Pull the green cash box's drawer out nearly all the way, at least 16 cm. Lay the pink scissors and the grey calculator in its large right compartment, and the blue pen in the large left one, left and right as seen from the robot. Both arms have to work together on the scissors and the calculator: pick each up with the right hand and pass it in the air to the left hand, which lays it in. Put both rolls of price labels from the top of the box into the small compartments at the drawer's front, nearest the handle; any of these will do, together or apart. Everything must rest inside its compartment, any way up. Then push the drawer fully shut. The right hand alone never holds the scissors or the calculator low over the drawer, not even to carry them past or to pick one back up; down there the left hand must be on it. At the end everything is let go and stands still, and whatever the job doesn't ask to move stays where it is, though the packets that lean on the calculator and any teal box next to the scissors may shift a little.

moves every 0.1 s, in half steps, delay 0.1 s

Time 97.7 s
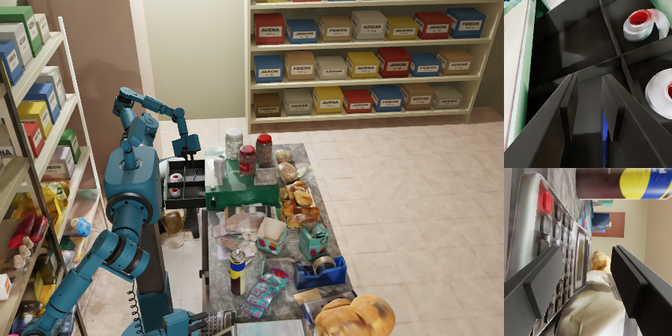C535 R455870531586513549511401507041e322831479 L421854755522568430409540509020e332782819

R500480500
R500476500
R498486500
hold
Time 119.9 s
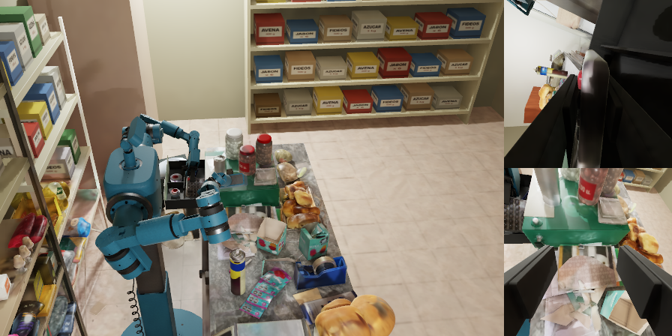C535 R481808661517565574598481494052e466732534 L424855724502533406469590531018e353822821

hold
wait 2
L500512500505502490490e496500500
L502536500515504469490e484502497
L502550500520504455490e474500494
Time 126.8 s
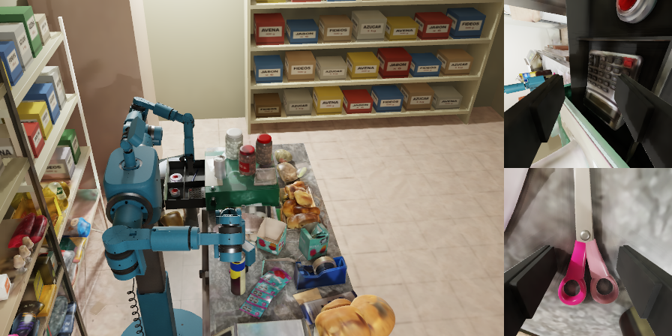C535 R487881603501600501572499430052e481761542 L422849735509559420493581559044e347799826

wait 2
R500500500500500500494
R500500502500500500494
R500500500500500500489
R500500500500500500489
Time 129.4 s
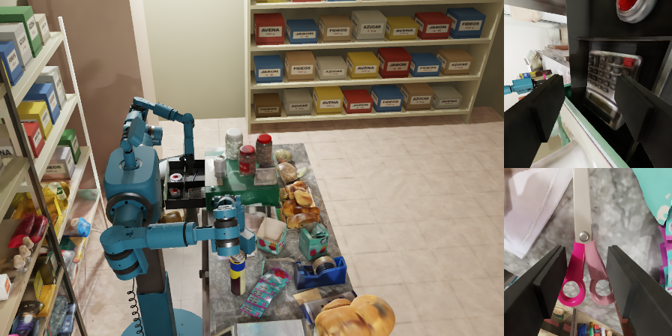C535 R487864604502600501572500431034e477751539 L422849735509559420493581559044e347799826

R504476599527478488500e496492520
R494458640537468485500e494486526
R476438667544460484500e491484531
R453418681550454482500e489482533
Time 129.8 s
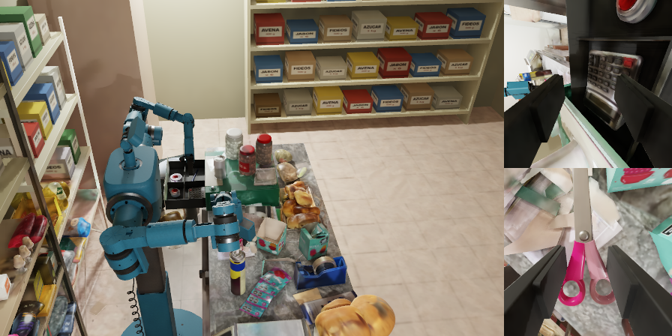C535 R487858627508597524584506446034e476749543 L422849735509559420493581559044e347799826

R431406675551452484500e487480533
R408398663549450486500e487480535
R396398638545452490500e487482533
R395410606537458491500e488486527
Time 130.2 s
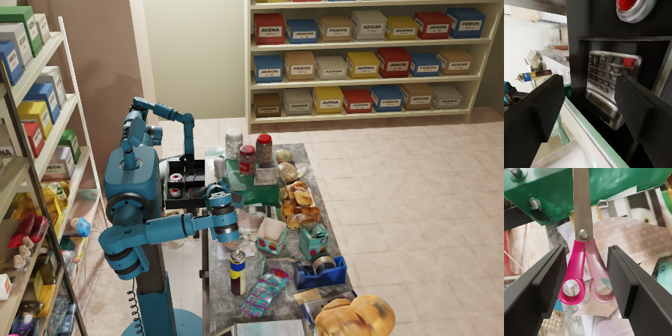C535 R471837664502579561598510484034e474745549 L422849735509559420493581559044e347799826

R414430571527468494500e490488519
R445458538516480497500e495494512
R479484514506492499500e498498504
R496498502
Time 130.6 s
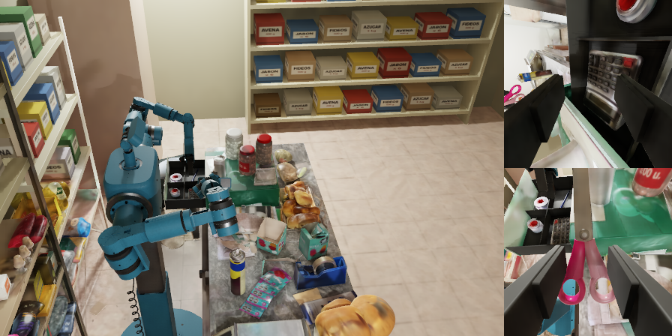C535 R456825678491567574600507506034e472743553 L422849735509559420493581559044e347799826

hold
hold
hold
L502496504e500492500
L511480515502496502500e502464502
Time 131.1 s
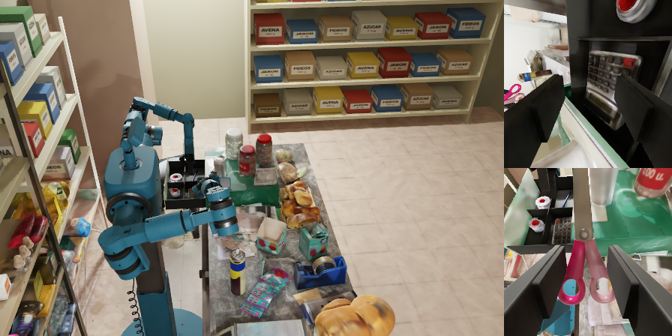C535 R456825678491567574600506506034e472743553 L422849735509559420493581559044e347799826

L522458526506490502500e504422504
L532440531510490501500e510386501
L542424528514490503500e527358494
L555410515516490503500e546336484
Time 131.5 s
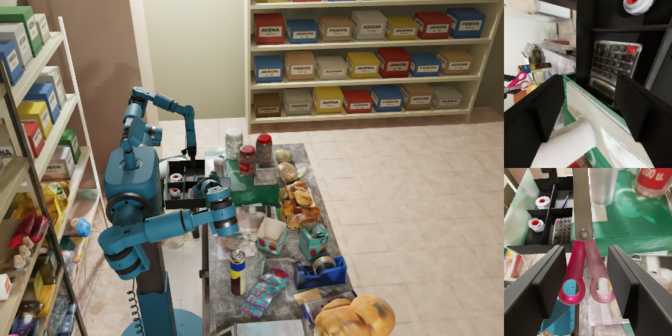C535 R456825678491567574600506506034e472743553 L428838740513563423489578562044e350779826

L561408487516494503500e569330468
L567412461514498501500e586336451
L572418430512504503500e610342435
L566434401512508503500e625362422
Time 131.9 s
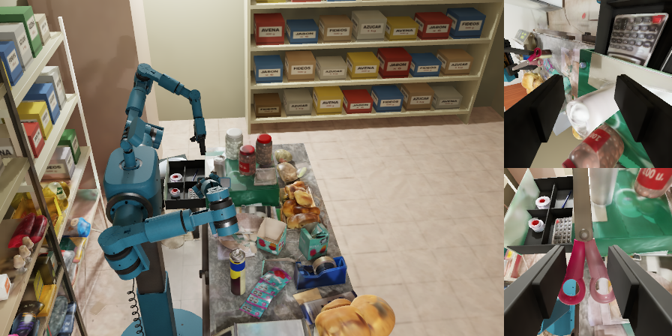C535 R456825678491567574600506506034e472743553 L442818735515570430485571568044e365746818

L558450376507512507500e632386411
L541468369505514508500e628410408
L529482368503514508500e616436411
L514494381501512508500e597458422
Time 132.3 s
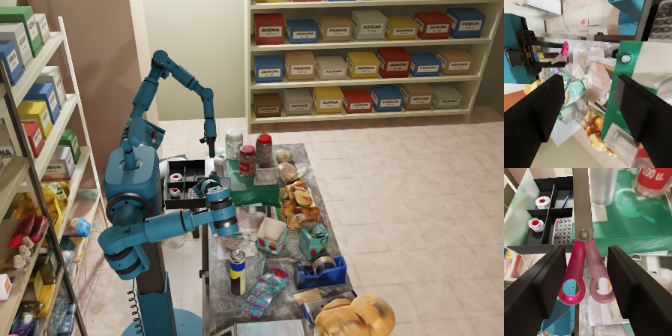C535 R456825678491567574600506506034e472743553 L453808713509573432487568572044e388724802

L504500408500510506500e571474440
L499502446500506504500e541486463
L500502480e515496485
L500500496
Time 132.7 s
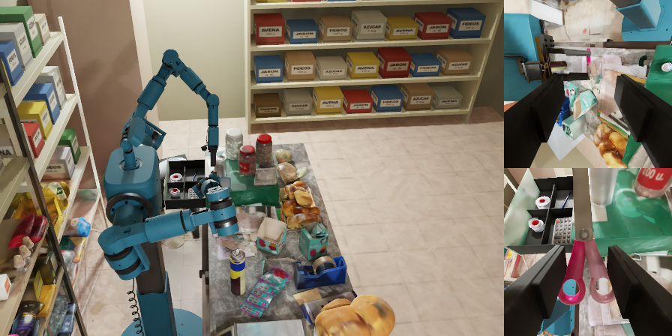C535 R456825678491567574600506506034e472743553 L455807694501574432489567573044e404717789

hold
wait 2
L501514488e514504495
L501542462e545512488
L499562446e566520481
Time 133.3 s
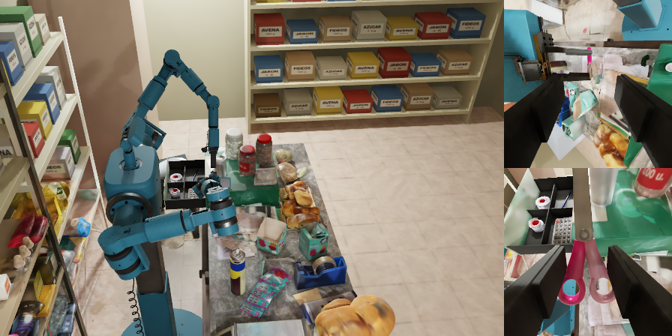C535 R456825678491567574600506506034e472743553 L456810691501574432489567573044e406718788

L496550457e553518484
L494524481e525508492
L498504496
hold
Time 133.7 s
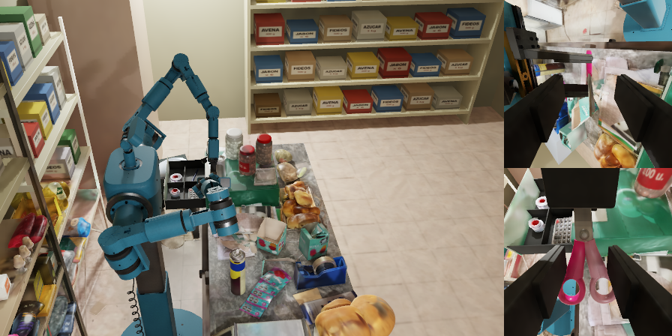C535 R456825678491567574600506506034e472743553 L455818684500573432489567573044e415721786

hold
hold
L500500500500500500460
L500500500500500500460
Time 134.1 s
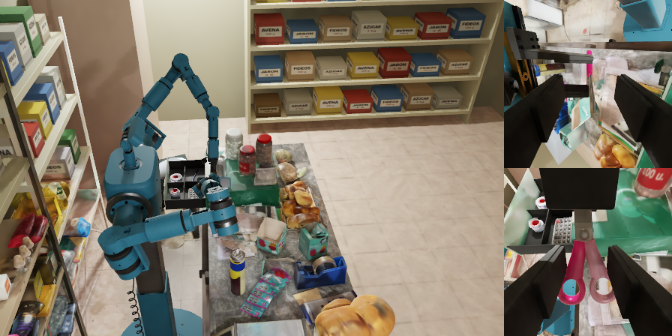C535 R456825678491567574600506506034e472743553 L455818684500573432489567573038e415721785

L500500500500500500469
L500500500500500500485
hold
hold
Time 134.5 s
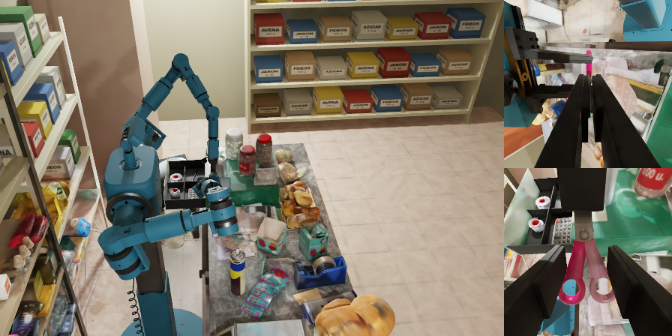C535 R456825678491567574600506506034e472743553 L455818684500574432489567573003e415721785

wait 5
R500500500500500500538
R500500500500500500538
R500500500500500500526
R500500500500500500511
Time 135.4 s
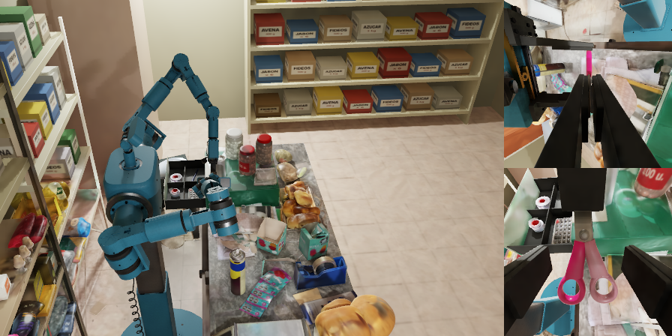C535 R456825678491567574600506506061e472743553 L455818684500574432489567573003e415721785

hold
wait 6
L500502518500498500498e487502513
L499504562500492500498e455504538
L491508614500484502498e412512569
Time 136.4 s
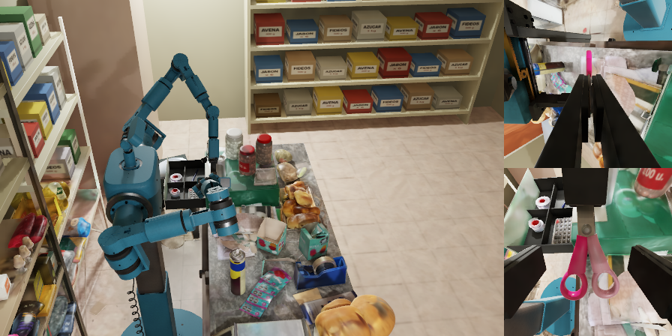C535 R456825678491567574600506506072e472743553 L456818685501573432489568573003e415721786

L472512644498478504498e378526590
L452516645494478505498e359550599
L429526629487482509498e356572596
L418534596481486508498e364590585
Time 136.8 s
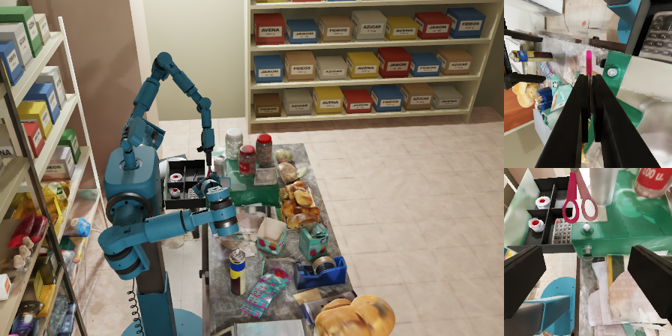C535 R456825678491567574600506506072e472743553 L447822716508572431475569569003e388729805

L419536559477490508498e384596569
L433528529479494508498e416586549
L459518511488498505498e452558528
L486506503e481522510
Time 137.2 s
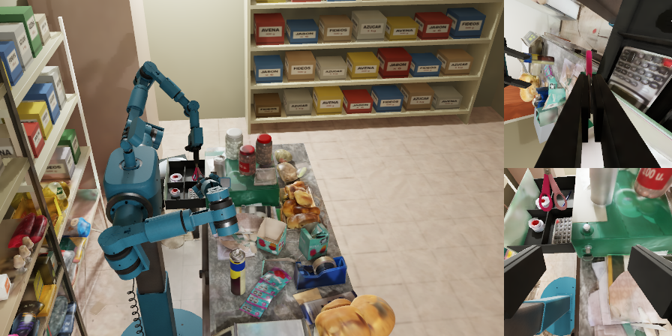C535 R456825678491567574600506506072e472743553 L431829728508562422467575557003e367746819

hold
hold
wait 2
L497506508496500496498e483520507
L488522523491500487498e450568522
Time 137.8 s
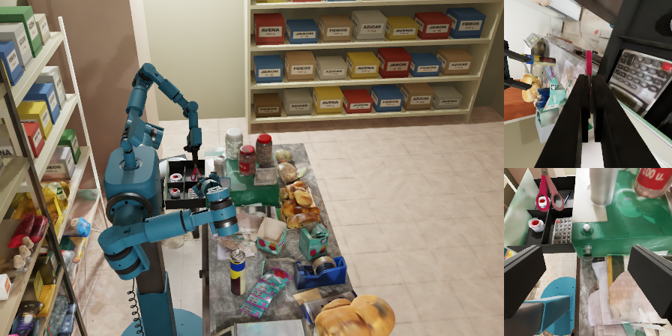C535 R456825678491567574600506506072e472743553 L430829728508561421467576556003e364751820

L480542528484504479498e425626534
L477558510478510472498e431674532
L480568480476516472498e458692523
L481562462476518478498e488658503
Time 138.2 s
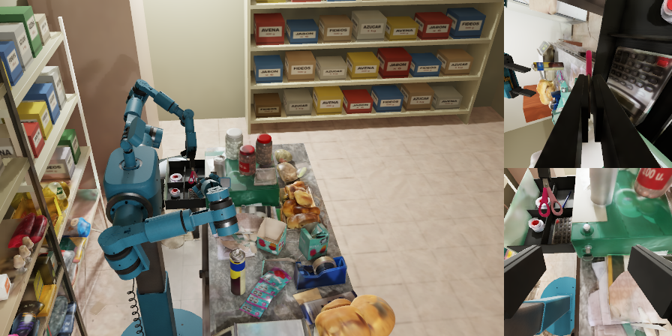C535 R456825678491567574600506506072e472743553 L425839731511550414484586548003e353776826

L495538463486516481498e512602499
L501512484495506494498e508542499
L500502496
hold
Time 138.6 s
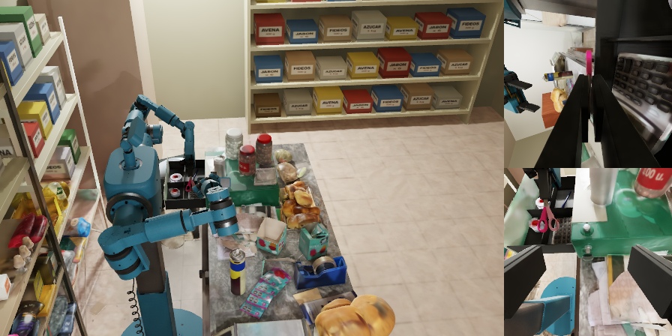C535 R456825678491567574600506506072e472743553 L423846726508541409496591541003e351796827

hold
hold
L512530503e504532498
L530586502e519592490
L531594495e523602486
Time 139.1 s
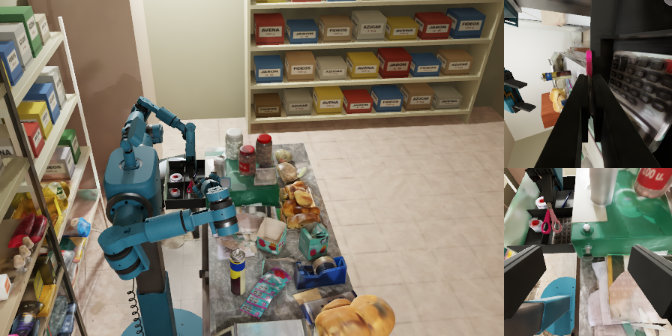C535 R456825678491567574600506506072e472743553 L424849727508541409496591541003e352799826

L517546493e513552491
L504508498
hold
hold
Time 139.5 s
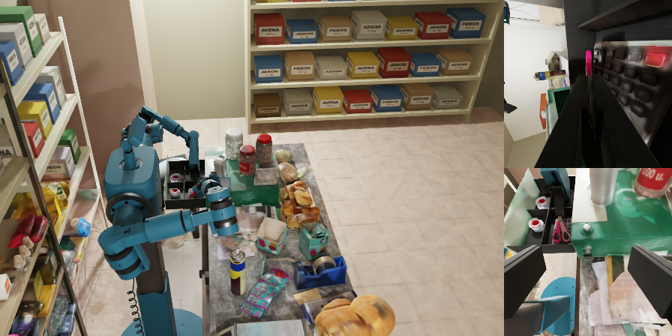C535 R456825678491567574600506506072e472743553 L428861726508540409496592540003e355812825

hold
L500504498506498500532
L500510498512498501532
L500510498514498501521
L500510498514498501506
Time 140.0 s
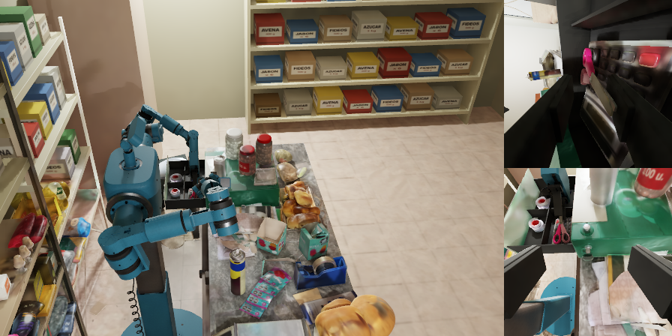C535 R456825678491567574600506506072e472743553 L428862726509546412495589545031e356810825

L499502512508500499500
L498494522504500498500
L498492526
L498492528504500500500
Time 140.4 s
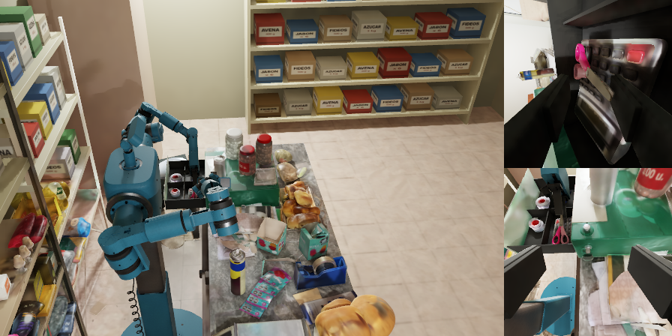C535 R456825678491567574600506506072e472743553 L428862728510551414494586551034e355806826

L498494520
L498494520
L498492524502500500500
L499494518
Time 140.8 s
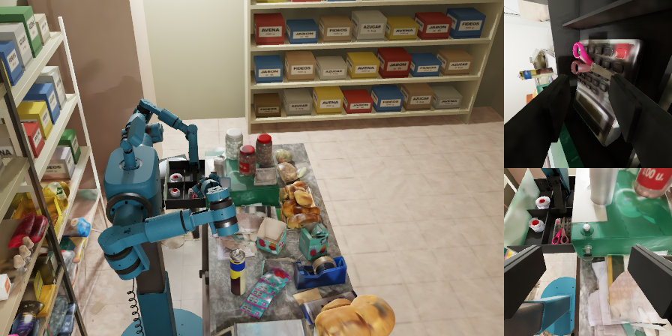C535 R456825678491567574600506506072e472743553 L428861733510552415494585552034e354802826

L495486510e492490499
L492478505e490482501
L492476505
L492476505
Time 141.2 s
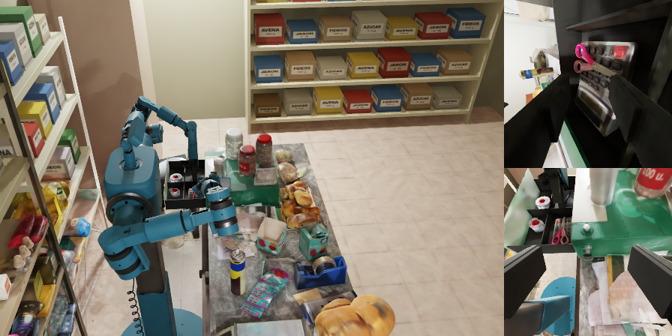C535 R456825678491567574600506506072e472743553 L427857736510553416494585553034e352797826

L490474505
L490476503
L492478503
L492476505
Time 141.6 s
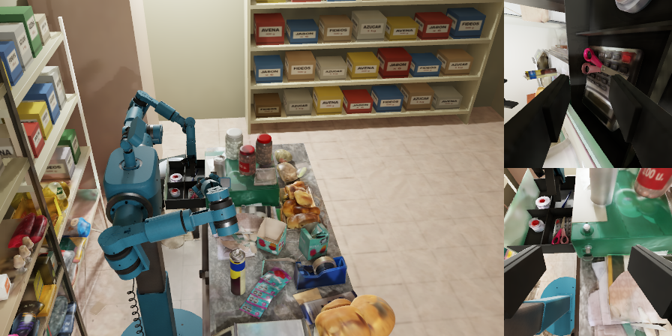C535 R456825678491567574600506506072e472743553 L425852736509553416494585552034e351788827

L490474505
L488476505
L488478505e513420489
L492488503e505462492
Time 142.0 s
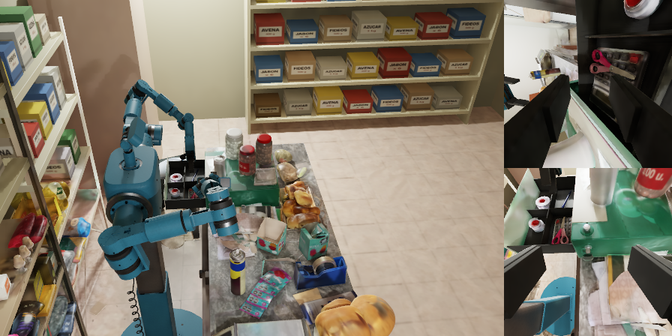C535 R456825678491567574600506506072e472743553 L423846737510552415495585552034e353773825

L496484504
L494476503
L496486504
hold
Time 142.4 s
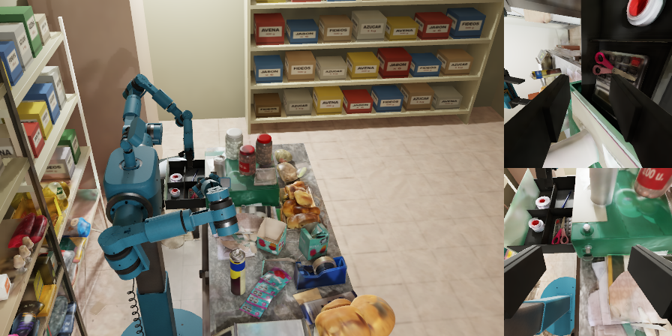C535 R456825678491567574600506506072e472743553 L422843738510553416494585553034e353765823

hold
hold
L500498502e500500500
L498498506502502500500e496496498
L495496512504504498500e494492496
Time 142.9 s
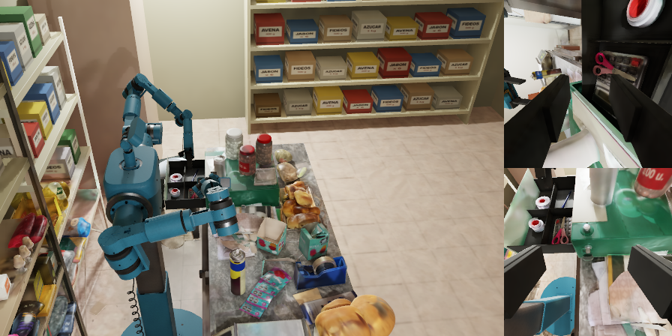C535 R456825678491567574600506506072e472743553 L421842738509553416494585553034e353764823

L492494519506504497500e487486493
L492492527510504497500e481484490
L489490535512504497500e475482488
L486488543512504497500e469482485
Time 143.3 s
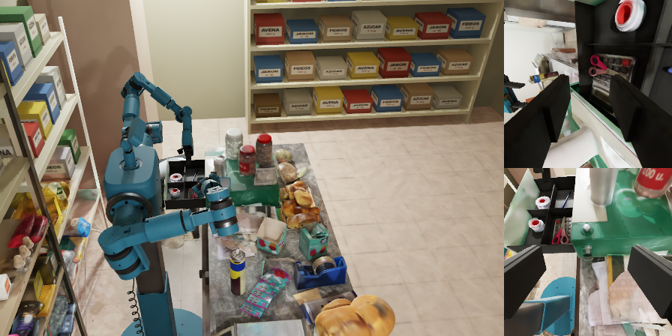C535 R456825678491567574600506506072e472743553 L419841743507558419498582558034e350761821

L486484551514502495500e461482483
L483482557514500495500e452482478
L479480560514498495500e446486475
L475480564516496495500e438494473
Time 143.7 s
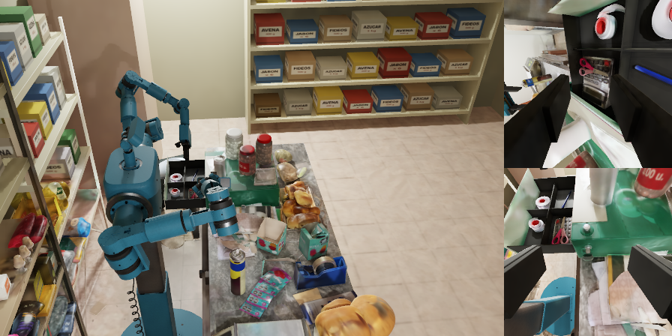C535 R456825678491567574600506506072e472743553 L415838754508565425501576565034e341758817

L468478568514494497500e430502470
L464476569512490497500e424512468
L460478569510488495500e417522463
L454482564508486495500e415536461
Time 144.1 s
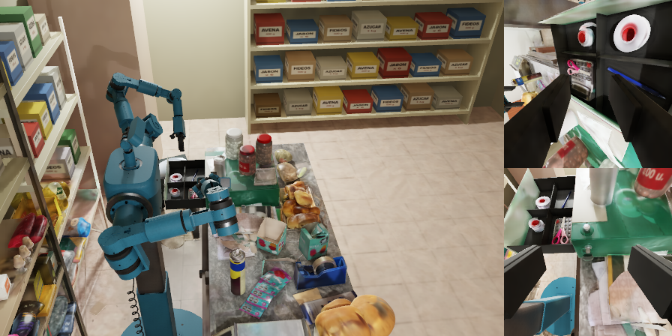C535 R456825678491567574600506506072e472743553 L408833768512572432498569573034e327759811

L449486556504482496500e417548459
L446490550500482494500e415562455
L444498542497482494500e421576455
L443506531493480493500e430590454
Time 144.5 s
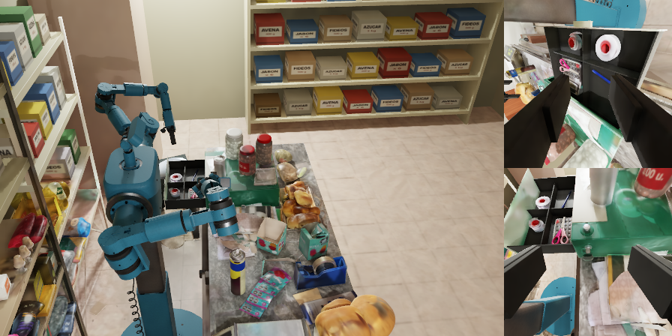C535 R456825678491567574600506506072e472743553 L396831779522573435492567573034e310770802

L446514520487482493500e438602453
L451520508483484493500e450610456
L456528498481486490500e462616455
L465534489479488490500e474620456
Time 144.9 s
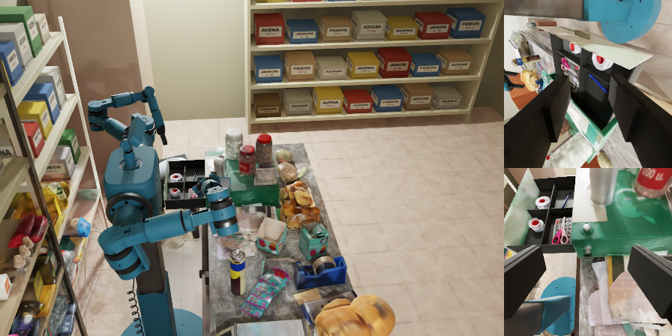C535 R456825678491567574600506506072e472743553 L384835782533565431486575565034e298791793

L473536482475490490500e488622457
L482536474475494488500e499620460
L490536471475498488500e511614463
L497536468475500488500e521608466
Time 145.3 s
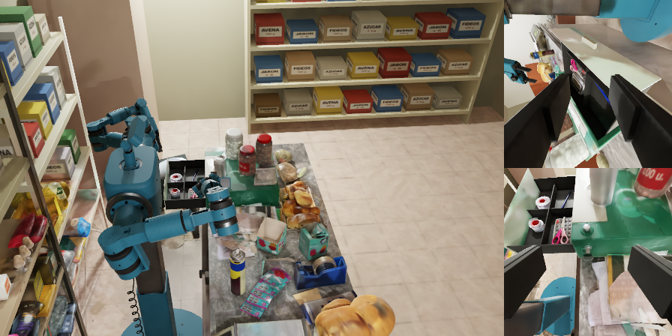C535 R456825678491567574600506506072e472743553 L378841778540552424488585551034e295813785

L503534466477502488500e525600468
L507528466477504488500e530588472
L508522471481504490500e530574476
L510520473485504493500e530564480
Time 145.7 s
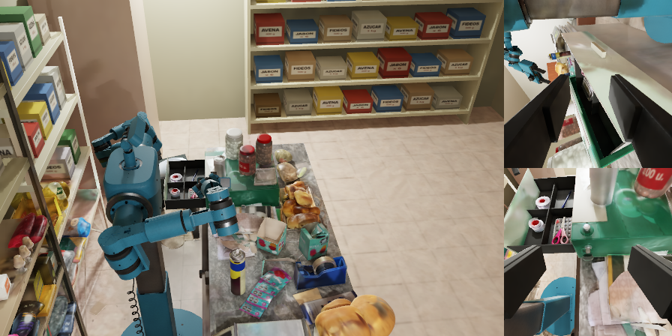C535 R456825678491567574600506506072e472743553 L378849771542532415497594534034e300835778

L510516479487504493500e527550484
L507510485491504493500e521534490
L505506490494504496500e512520495
L502502496e506508499
